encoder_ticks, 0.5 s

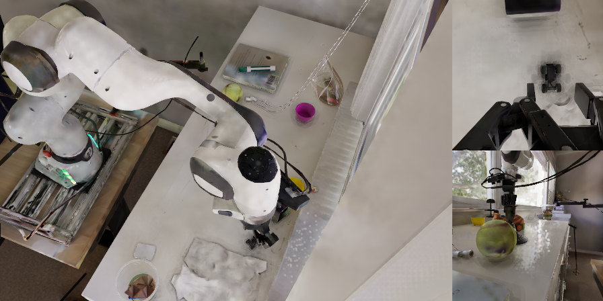R joints -6 15 -7 -103 4 121 110, 625 -128 62, 3 2 -100, 84 -55 2, 48. Camera 679 -485 1009, -18 50 -85, 94 33 0
1981,2218,1971,875,2089,3421,3298,48

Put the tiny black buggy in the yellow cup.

1986,2242,1970,907,2076,3393,3307,49
